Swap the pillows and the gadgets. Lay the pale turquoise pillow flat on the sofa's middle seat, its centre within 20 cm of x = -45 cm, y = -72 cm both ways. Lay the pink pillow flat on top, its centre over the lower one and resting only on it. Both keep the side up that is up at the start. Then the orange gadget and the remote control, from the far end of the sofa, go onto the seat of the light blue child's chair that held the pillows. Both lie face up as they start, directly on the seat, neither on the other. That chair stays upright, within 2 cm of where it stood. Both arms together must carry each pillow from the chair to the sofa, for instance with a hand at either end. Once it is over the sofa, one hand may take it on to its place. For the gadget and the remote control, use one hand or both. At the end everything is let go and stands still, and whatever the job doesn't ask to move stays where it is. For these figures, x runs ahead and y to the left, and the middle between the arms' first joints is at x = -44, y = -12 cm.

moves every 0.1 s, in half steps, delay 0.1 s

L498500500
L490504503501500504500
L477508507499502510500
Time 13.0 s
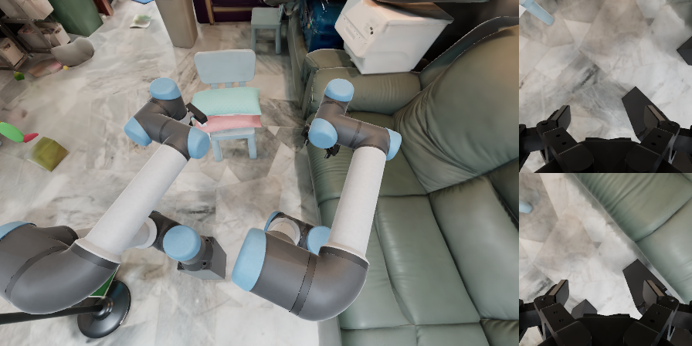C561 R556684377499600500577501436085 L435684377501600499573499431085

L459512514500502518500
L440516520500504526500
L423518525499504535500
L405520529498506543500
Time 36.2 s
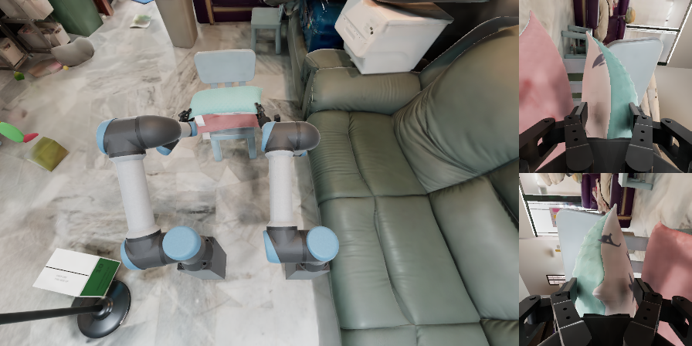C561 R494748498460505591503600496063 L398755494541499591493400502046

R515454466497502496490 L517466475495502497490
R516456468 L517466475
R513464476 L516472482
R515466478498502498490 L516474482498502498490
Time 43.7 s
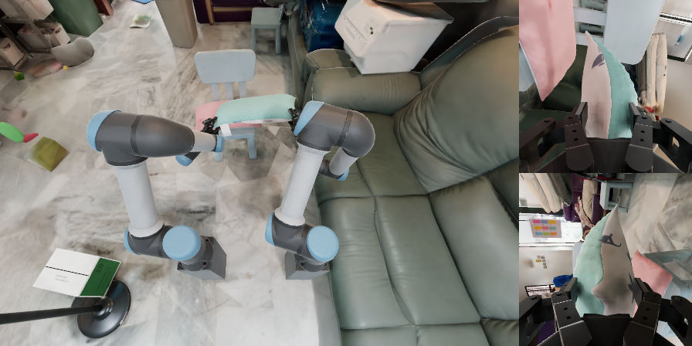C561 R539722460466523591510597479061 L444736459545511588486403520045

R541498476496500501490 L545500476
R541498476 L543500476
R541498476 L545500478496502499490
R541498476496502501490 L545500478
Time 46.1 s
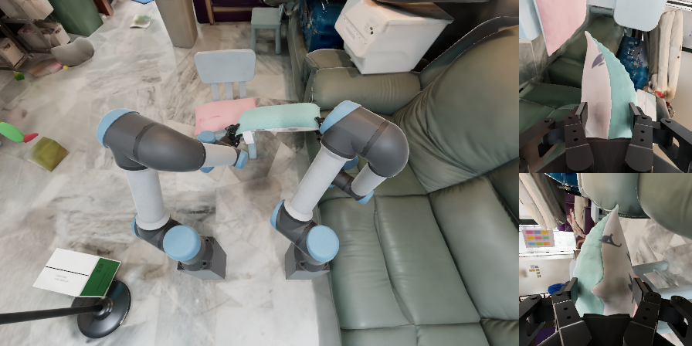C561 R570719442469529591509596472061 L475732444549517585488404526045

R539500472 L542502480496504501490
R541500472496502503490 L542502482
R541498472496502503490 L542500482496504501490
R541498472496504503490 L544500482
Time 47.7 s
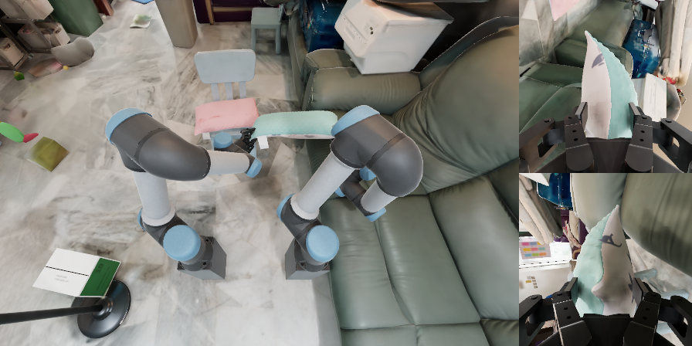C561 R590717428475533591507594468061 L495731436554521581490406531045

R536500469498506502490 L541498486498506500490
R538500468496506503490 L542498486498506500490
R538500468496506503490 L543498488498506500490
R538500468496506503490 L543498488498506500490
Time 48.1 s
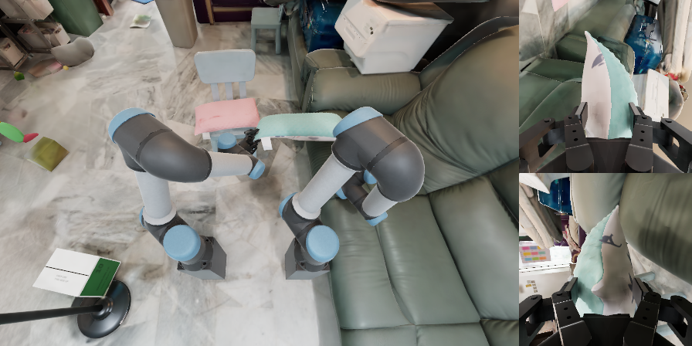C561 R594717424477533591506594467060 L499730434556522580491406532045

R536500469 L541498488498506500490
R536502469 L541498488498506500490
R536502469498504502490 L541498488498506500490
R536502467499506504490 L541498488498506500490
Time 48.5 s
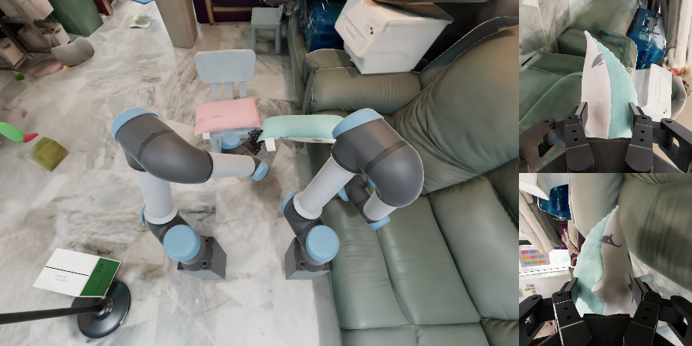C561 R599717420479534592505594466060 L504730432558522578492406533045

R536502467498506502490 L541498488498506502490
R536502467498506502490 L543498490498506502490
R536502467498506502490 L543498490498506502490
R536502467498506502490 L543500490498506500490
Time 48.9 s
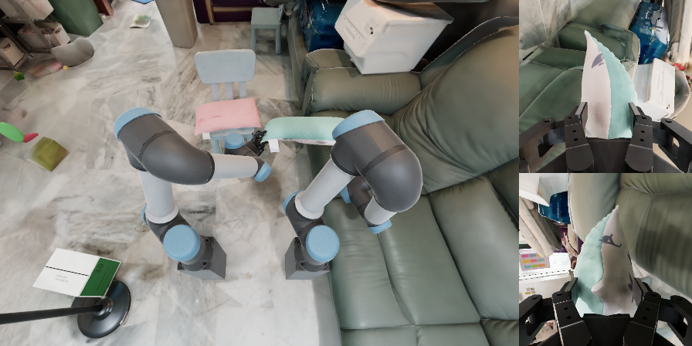C561 R603716416481535592504594466060 L509729430560523577493406534045

R536502467498506502490 L543500488498506500490
R529502474498506502490 L533500491
R527504474499506504490 L533502491500506500490
R528504472499506504490 L535502493
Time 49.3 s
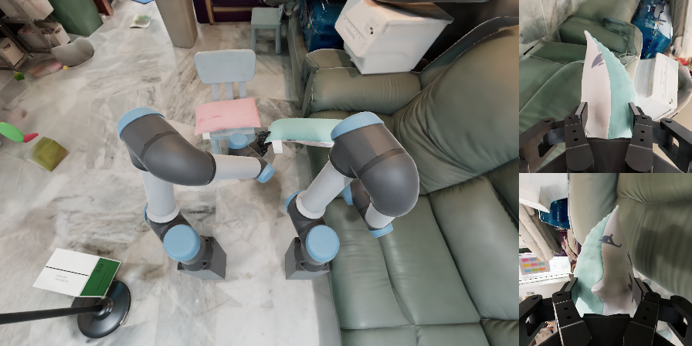C561 R607716413483535592503594465060 L513729429562524575494406534045

R530506470499506504490 L537502493500506500490
R532506467499506504490 L539502493498506502490
R534506465499506504490 L541502490498506502490
R534506465499508504490 L543502490498506502490
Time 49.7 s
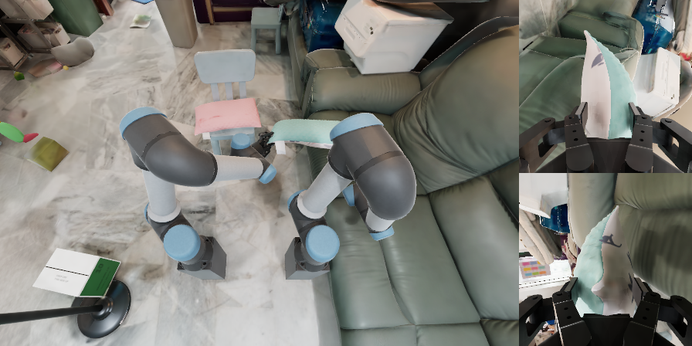C561 R611716409485535592501594465060 L517729427563524574495406534045

R534506465501508504490 L543504490498506502490
R534504465500508502490 L541504490498506502490
R532506465500508502490 L541504490500508500490
R531506463498506502490 L541504490500508500490
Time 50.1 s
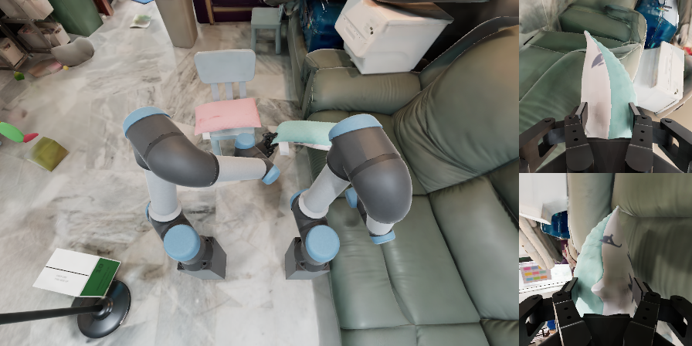C561 R615717405488535593500594465060 L522728426565525572497406535045

R531506463499506504490 L543504490500508500490
R531506461499508504490 L543504490500508502490
R533506461499508504490 L543504492500508502490
R533506461501508504490 L543504492498508502490
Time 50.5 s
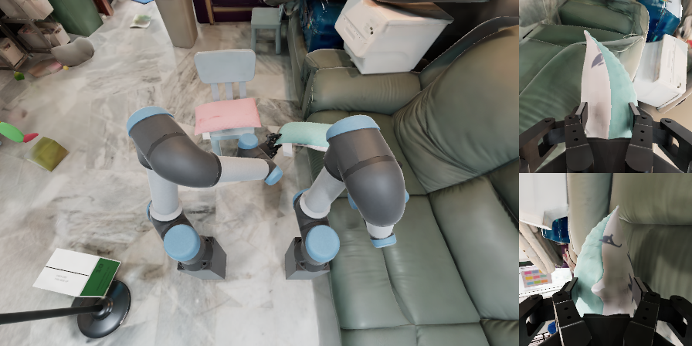C561 R619717401490535593498594465060 L527728424567525570498406535045

R533508461501508504490 L543504490498508502490
R531508463501508504490 L543506490498508502490
R529508464501508504490 L541506490500508502490
R529508462499508504490 L541506490500508502490
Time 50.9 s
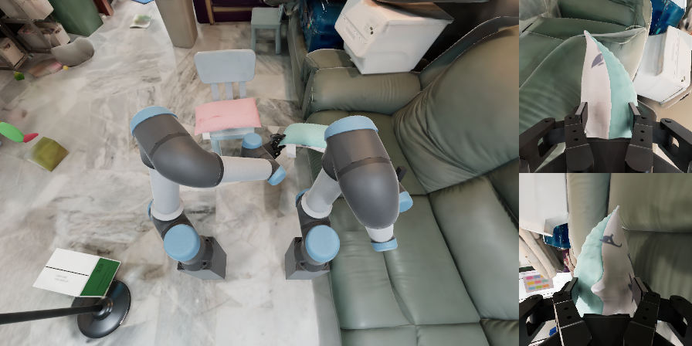C561 R623717396493535594497594465060 L531728423569525568500406535045

R529508462499508504490 L541506490500508502490
R529508460499508504490 L543506490500508502490
R529508460501508504490 L543506488500508502490
R529508460501508504490 L543506488500508502490
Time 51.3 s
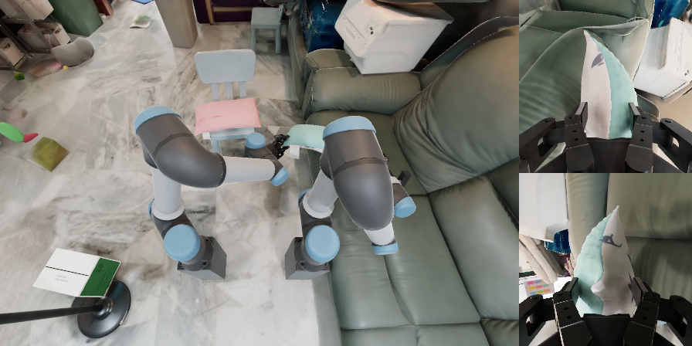C561 R627718392496535594495594465060 L536727422571526565502406535045

R529508460501508504490 L543506488500510502490
R529508460501508504490 L543506488500510502490
R522506469500506502490 L535506491500508500490
R522506469500506502490 L535506491500508500490
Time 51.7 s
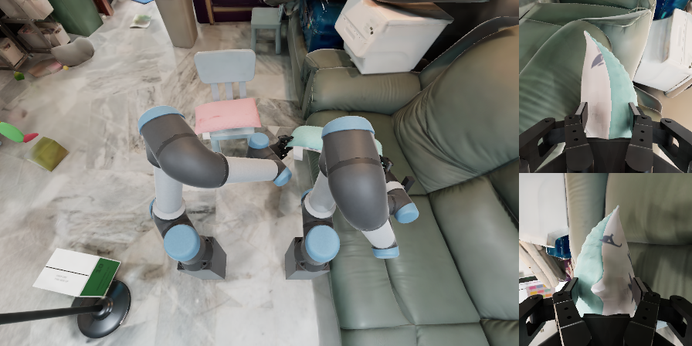C561 R631718386499534594493594466060 L541727420573526563504406534045

R522506469500508502490 L535506491500508500490
R523506464501508504490 L539506489500508502490
R525508462501508504490 L541506488500508502490
R527508460501508504490 L542506486500508502490
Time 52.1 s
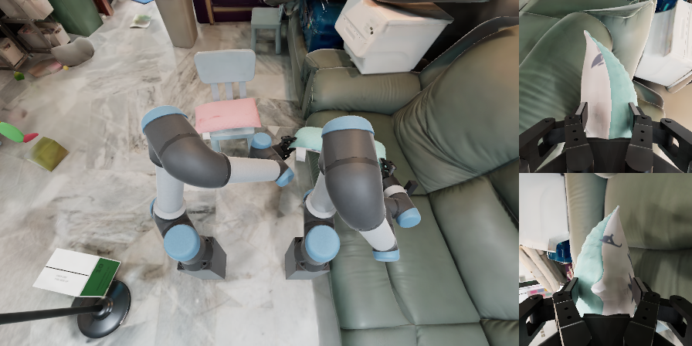C561 R633719383502534594492594466059 L544727419575526561505406534045

R527508458501508504490 L542506486500510502490
R527508458501510504490 L544508486500510502490
R525508458501508504490 L542508486500510502490
R525508458501510504490 L542508486500510502490
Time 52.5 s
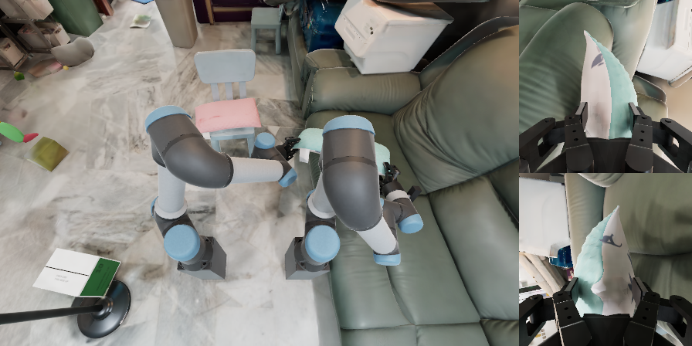C561 R636719378505533594490594467059 L549727417577526558507406533045

R524508456501508504490 L542508484500510502490
R522510457501510504490 L542508484500510502490
R522510455501508504490 L542508484500510502490
R522510455501510504490 L542508484500510502490
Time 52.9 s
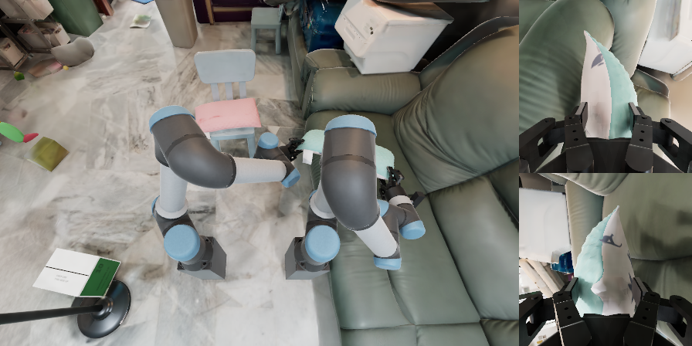C561 R639720373508533594488594468059 L553727415579526556508406532045

R522510455501508504490 L542508484500510502490
R522508455500508502490 L542508484500510502490
R522508457500508502490 L542508484500510502490
R520508455500508502490 L542510482500510502490
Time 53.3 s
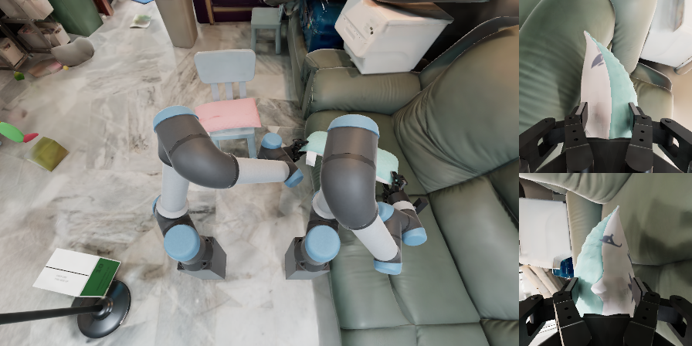C561 R642720368512533594487594469059 L557727413581526553510406532045

R520510455500510502490 L540510482500510502490
R518510455501510504490 L540510482500510502490
R518510453501510504490 L540510482500510502490
R518510453501510504490 L540510482500510502490
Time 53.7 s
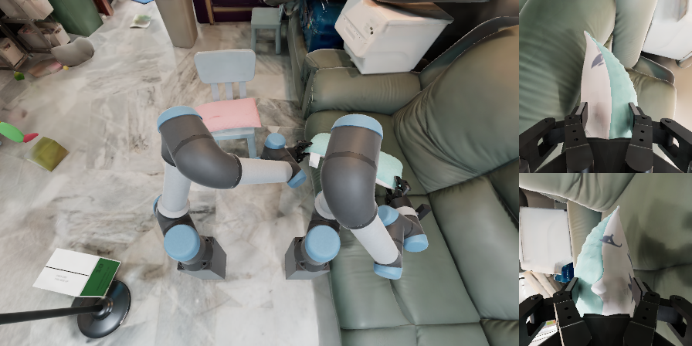C561 R645721362515532593485594470059 L562727411583526550512406531045

R518510453503508504490 L540510480500510500490
R518510453503508504490 L540510480502510500490
R516510455503508504490 L540510482502510500490
R516510455503508504490 L540508482502510502490
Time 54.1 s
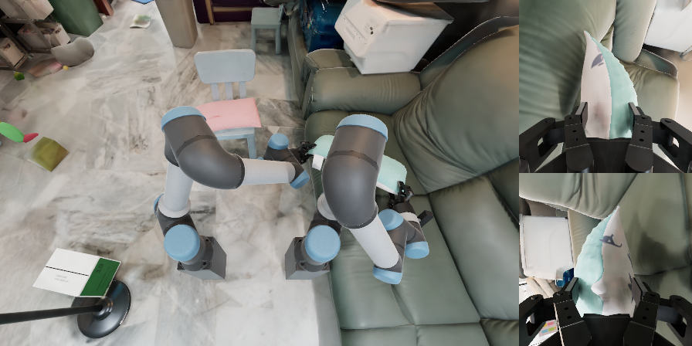C561 R647722357519532593484594471059 L566727409584526547513405530045

R514510454503510504490 L540508480502510502490
R514510454503510504490 L538508481500510502490
R514510452503510504490 L537510479500510502490
R514510452503508504490 L537510479500512502490
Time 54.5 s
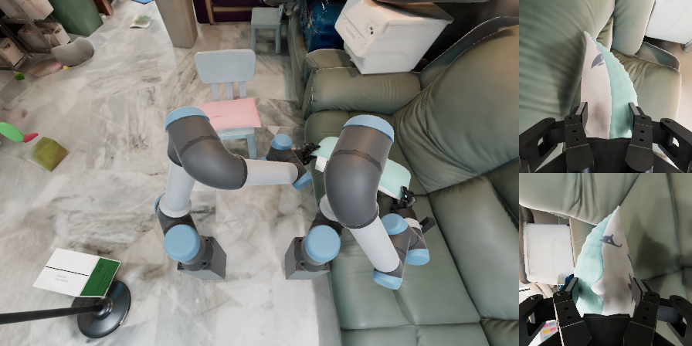C561 R649723351523531592482595473059 L570727407586526544514405528045

R514512452503508504490 L539510478500512502490
R514512452503508504490 L539512478500512502490
R512512452503508504490 L539512478502510502490
R512510452503510504490 L537512479502510502490
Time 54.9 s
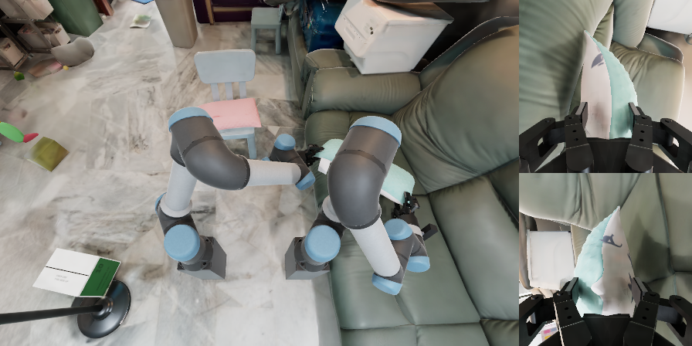C561 R651723346526530592481595474059 L574727404588526540516405527045

R510510452503510504490 L537512479502510500490
R510510452503510504490 L537512479502510500490
R510510452503508504490 L537512477500510500490
R510512452503508504490 L537512477500510502490
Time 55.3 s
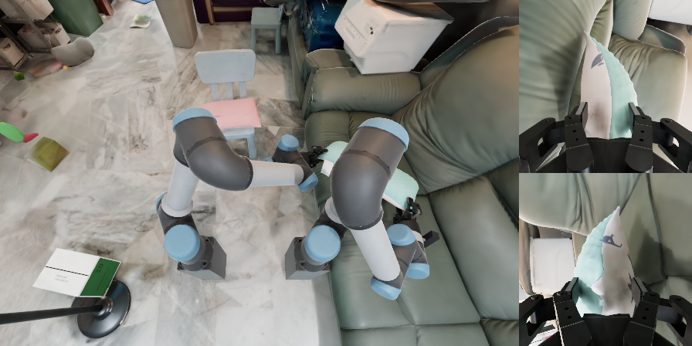C561 R653724340530530591480595476059 L579728401589526537517405525045

R510512452503508504490 L537510477502510502490
R510512452503508504490 L537510477502510502490
R510512452503510504490 L537510477502512502490
R508510453503510504490 L537510477502512502490
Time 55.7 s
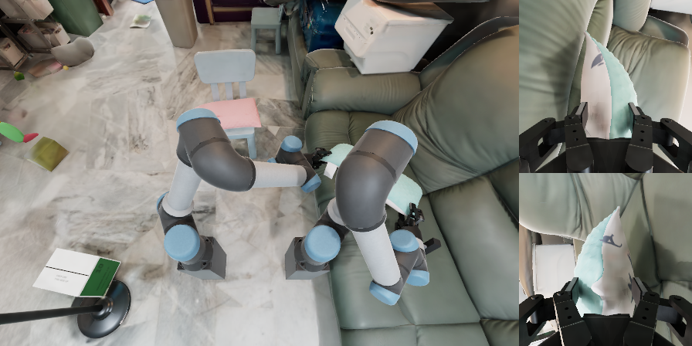C561 R654725334534529590479595477059 L583728399591526533518405524045

R508510453503510504490 L537512477502512502490
R507510451503510504490 L537512477502510502490
R505510451503508504490 L537512475502510500490
R505512451505508503490 L537512475500510500490
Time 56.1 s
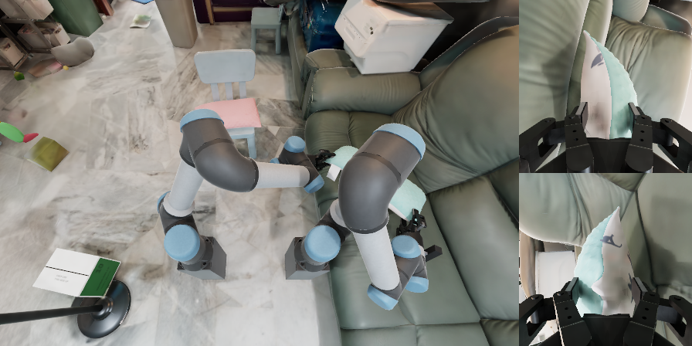C561 R655726328538529588478595479059 L587728396592526530519404522045

R505512451504508501490 L537512475500510500490
R506512453504508501490 L537512475502512502490
R506510453504510501490 L537512475502512502490
R503508463503506504490 L530510482502508502490
